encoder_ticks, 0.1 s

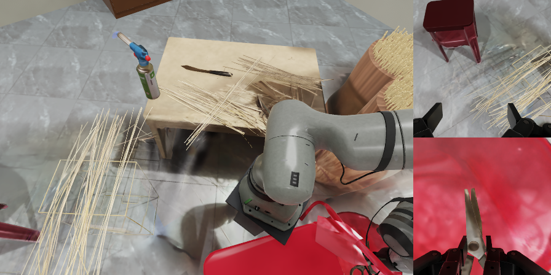R joints -154 59 -7 -115 39 171 -121, -490 -415 203, 1 0 -100, -97 -23 -1, 27. L joints 6 -64 6 -161 2 126 8, 347 368 801, 48 0 -88, 0 -100 0, 88. Camera 5 -2 1219, 31 -40 -86, -79 -61 0
291,2719,1971,734,2497,3994,668,27,2114,1323,2116,212,2067,3483,2144,88

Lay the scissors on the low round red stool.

276,2749,1983,760,2498,4006,663,0,2114,1323,2116,212,2067,3483,2144,88
